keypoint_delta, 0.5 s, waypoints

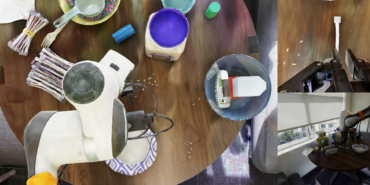R -97 816 33, 2 100 -2, -98 1 -21, 16. Camera 852, -3 100 5, 100 3 0

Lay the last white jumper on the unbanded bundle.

R505526501493501502501500506
